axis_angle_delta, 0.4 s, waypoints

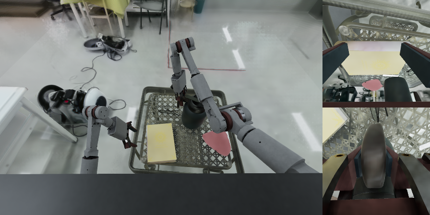R 604 -128 181, -15 -23 -96, 87 -50 -1, 26. L 417 135 95, 4 -42 -91, 100 9 0, 78. Base. Head 0 55. Camera 113 -1 819, 58 0 -82, 0 -100 0

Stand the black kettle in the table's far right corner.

right position: 0.8 -1.2 0.0; rotation: -0.03 0.02 1.00 4.8; gripper: 0.0
left position: -0.2 -0.3 -0.1; rotation: -0.53 0.72 0.45 0.7
head: 0.0 -0.1
